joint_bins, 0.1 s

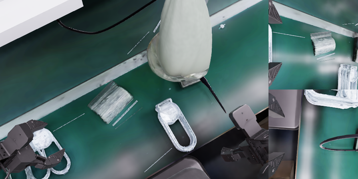R joints 73 -33 -43 -159 -92 68 -44, 103 -320 50, 20 -1 -98, 8 -100 2, 81. L joints -48 72 -66 -120 33 32 -40, 381 151 76, 13 -57 -81, -99 -13 -7, 87. Camera 146 11 1051, 25 -14 -96, -49 -87 0

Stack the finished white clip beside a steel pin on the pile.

128 128 128 128 128 128 128 193 128 128 128 130 127 127 127 211
